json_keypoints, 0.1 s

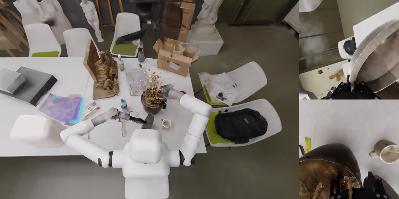R 481 -148 198, 4 5 -100, -96 -26 -5, 66. L 284 4 262, -17 -92 -35, 16 33 -93, 5. Camera -113 -5 1343, 49 -2 -87, -2 -100 1
{"right": {"points": [476.7, -153.1, 317.5, 522.5, -136.3, 199.8, 439.9, -158.8, 195.7]}, "left": {"points": [304.2, 114.9, 304.4, 286.4, 8.5, 250.3, 282.3, 0.2, 274.0]}}

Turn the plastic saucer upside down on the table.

{"right": {"points": [476.4, -153.2, 317.5, 522.3, -136.5, 199.9, 439.9, -159.0, 195.6]}, "left": {"points": [306.4, 135.6, 279.5, 290.4, 19.4, 252.4, 289.3, 16.7, 272.1]}}
